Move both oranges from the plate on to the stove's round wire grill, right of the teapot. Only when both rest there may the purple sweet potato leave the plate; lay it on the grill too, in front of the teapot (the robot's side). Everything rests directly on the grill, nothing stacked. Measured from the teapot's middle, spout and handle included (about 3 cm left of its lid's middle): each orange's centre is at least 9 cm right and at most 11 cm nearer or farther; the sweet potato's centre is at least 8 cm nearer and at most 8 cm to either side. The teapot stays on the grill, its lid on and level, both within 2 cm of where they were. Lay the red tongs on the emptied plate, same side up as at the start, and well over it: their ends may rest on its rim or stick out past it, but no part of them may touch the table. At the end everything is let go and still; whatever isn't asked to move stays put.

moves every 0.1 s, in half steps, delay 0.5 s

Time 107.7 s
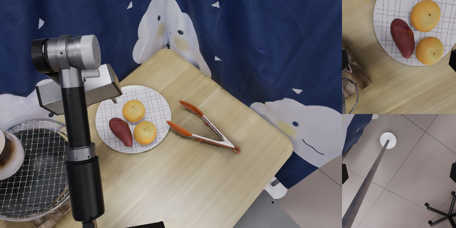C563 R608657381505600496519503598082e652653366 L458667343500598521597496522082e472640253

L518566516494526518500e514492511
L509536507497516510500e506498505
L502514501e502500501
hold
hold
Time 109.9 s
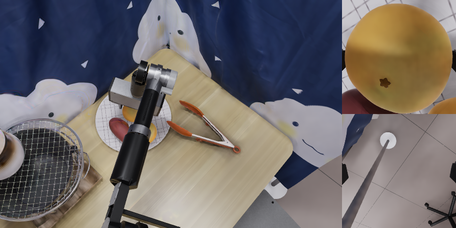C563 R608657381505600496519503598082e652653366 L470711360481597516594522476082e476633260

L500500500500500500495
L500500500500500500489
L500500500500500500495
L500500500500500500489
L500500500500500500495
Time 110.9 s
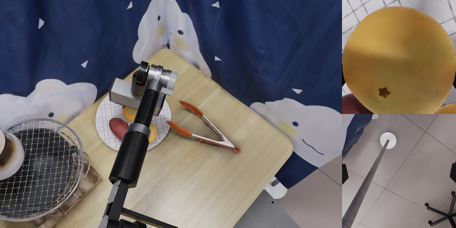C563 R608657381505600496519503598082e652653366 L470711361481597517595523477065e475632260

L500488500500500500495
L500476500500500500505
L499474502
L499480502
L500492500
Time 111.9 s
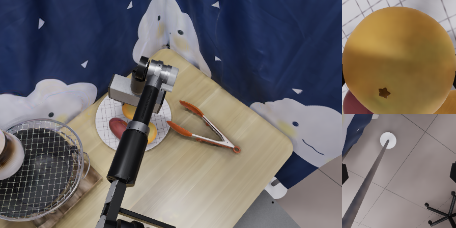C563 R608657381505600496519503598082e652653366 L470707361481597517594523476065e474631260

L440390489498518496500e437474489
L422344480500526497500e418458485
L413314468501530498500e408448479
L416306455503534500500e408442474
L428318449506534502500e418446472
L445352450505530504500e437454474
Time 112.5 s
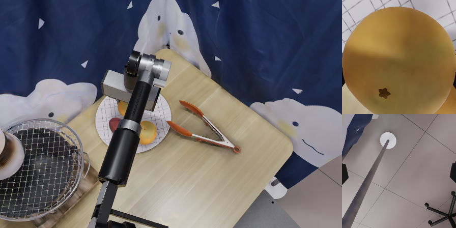C563 R608657381505600496519503598082e652653366 L465698359483597516593521471065e469629259

L469410465503518502500e462470483
L487464490503506502500e485488493
L496494499
hold
hold
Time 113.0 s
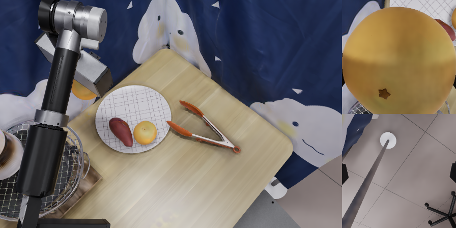C563 R608657381505600496519503598082e652653366 L444648346490597521579521442065e447616253

hold
hold
L468530480e487524477
L393592429500502497500e461576419
L341634382498502499500e448606371
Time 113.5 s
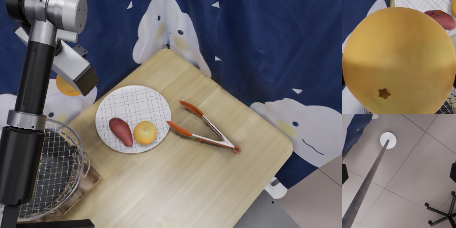C563 R608657381505600496519503598082e652653366 L443643345490597523577522440065e442617247

L371610389e462584386
L446550445e485536448
L491508488
hold
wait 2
L500512500502500501500
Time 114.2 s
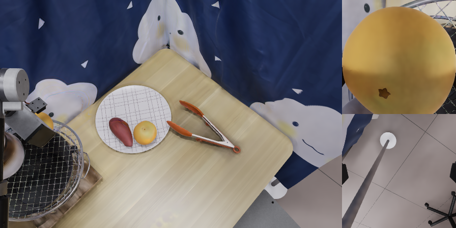C563 R608657381505600496519503598082e652653366 L415666324490597522576522439065e435630230

L500524500
L501526498
L500518500
L500512500
L498506499499500502518
L500500500499500502518
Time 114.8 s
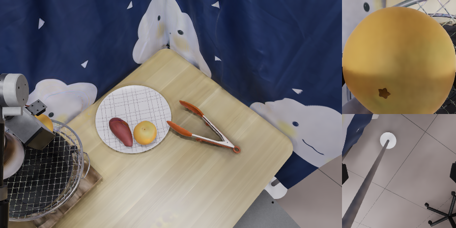C563 R608657381505600496519503598082e652653366 L416667325490597523576523439065e435632229

hold
hold
hold
hold
L501488496
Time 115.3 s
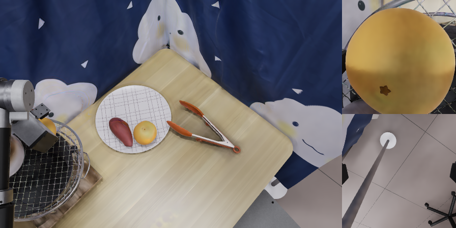C563 R608657381505600496519503598082e652653366 L416670325489597523576523439082e436633228

L502478494
L501472496
L501472496
L502472494
L502474494
L501474496
L502472494
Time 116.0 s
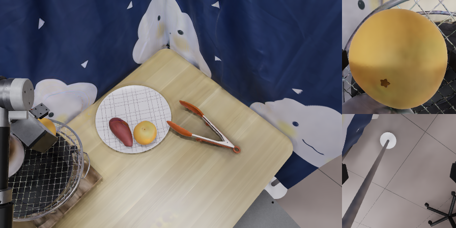C563 R608657381505600496519503598082e652653366 L417667323489597522575523438082e435632229

L502482497
L500494500
hold
hold
hold
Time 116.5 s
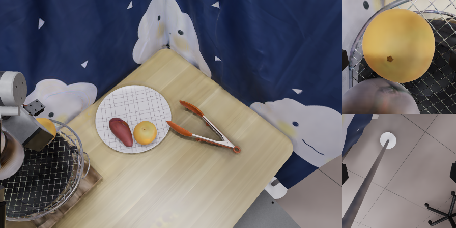C563 R608657381505600496519503598082e652653366 L417660322489597522575523438082e434630229

L529496518496512499500e508490522
L587488548487534497500e528468565
L598482551487536497500e532462573
L548486527494516498500e517478536
L508496506
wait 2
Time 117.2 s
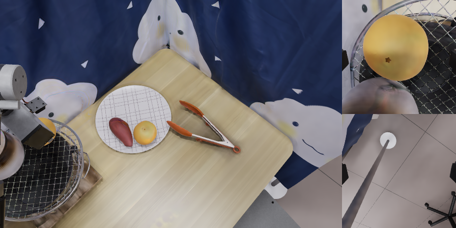C563 R608657381505600496519503598082e652653366 L422658324491598520571520433082e435628232

hold
L526528512497510500500e513506510
L596600539487534500500e550522534
L673668554480558500500e588536556
L712690546479570501500e610540563
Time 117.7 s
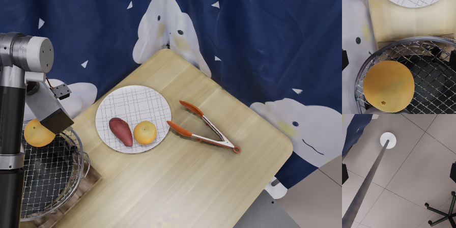C563 R608657381505600496519503598082e652653366 L432656329495599516563516424082e442625242

L697666527482564501500e608532554
L632604509489542501500e574518535
L554538502496516502500e530508513
L510506500
hold
hold
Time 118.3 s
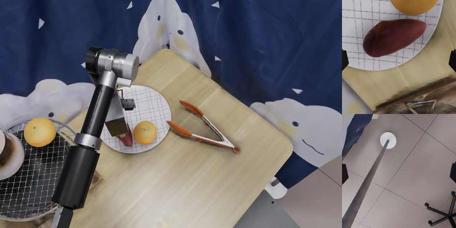C563 R608657381505600496519503598082e652653366 L467691340499600504523505403082e455631251

hold
L498512499
L498524499
L498526499
L498524499
L498522499
L498520499e515516497
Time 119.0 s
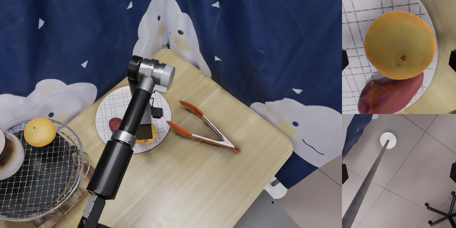C563 R608657381505600496519503598082e652653366 L479700341498600502510502401082e464633255

L498518499e515516497
L502518497
L500514497500500497500
L500512500
L500512500
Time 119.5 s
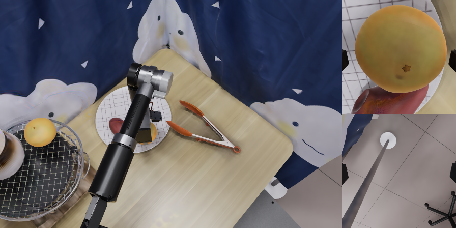C563 R608657381505600496519503598082e652653366 L478706341498600501511502401082e465635254

L498508499
L500502500500500500495
L500500500500500500495
L500500500500500500489
L500500500500500500489
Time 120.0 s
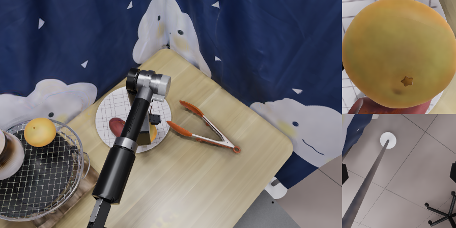C563 R608657381505600496519503598082e652653366 L477710341499600501511501401082e467637253

L500500500500500500489
L500500500500500500489
L500500500500500500489
L500500500500500500489
L500500500500500500495
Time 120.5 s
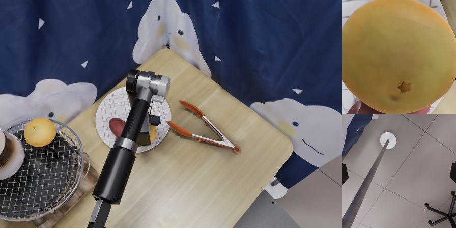C563 R608657381505600496519503598082e652653366 L477711341499600501511501401071e467637253

L500500500500500500495
L500488500500500500495
L500476500500500500505
L500472500
L499480502
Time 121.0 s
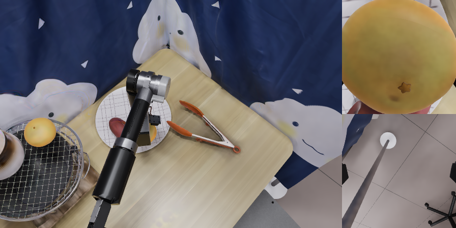C563 R608657381505600496519503598082e652653366 L477711341499600501511501401066e467637253

L499492502
hold
hold
hold
L481472495500504500500e484490498
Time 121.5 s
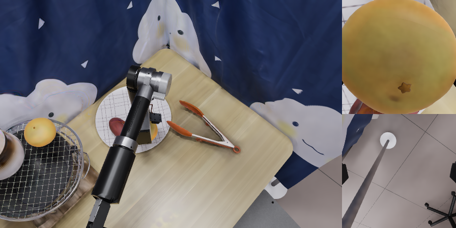C563 R608657381505600496519503598082e652653366 L478706341499600501510501401066e465636253

L435402482498516499500e443466491
L390324462500528497500e404438483
L373282445503536500500e388422471
L386292434503536502500e399422467
L427362451503524502500e436444475
L471446482503508502500e474478488
L494490498
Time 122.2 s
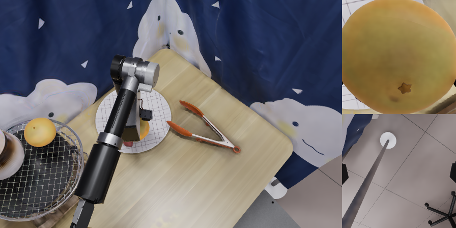C563 R608657381505600496519503598082e652653366 L469691337501600499501499400066e459631252

hold
hold
hold
L470514479e486514476
L408540429501504498500e458544424
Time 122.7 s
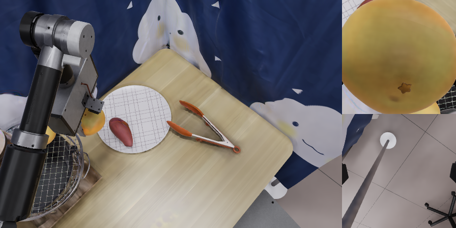C563 R608657381505600496519503598082e652653366 L449656325499600501480501402066e439619244

L366554386500506500500e441560383
L391542400e455544402
L453518456e482518455
L492504491
hold
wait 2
